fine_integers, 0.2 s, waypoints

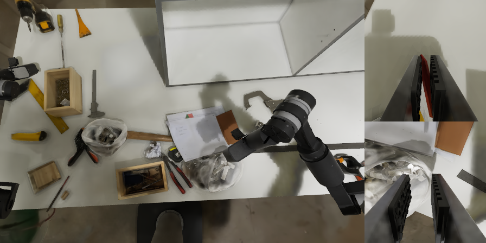R 464 -260 193, 0 0 -100, 51 -86 1, 17. L 835 598 52, 62 15 -77, 24 -97 0, 7. Camera 381 -52 870, 25 -3 -97, -1 -100 3
46377,-26047,19336,30244,8296,19,1722,83538,59832,5236,-28597,-3462,-10387,745

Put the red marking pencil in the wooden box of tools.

46365,-26059,19311,30245,8293,4,1585,83496,59869,8759,-28677,-3460,-10111,0
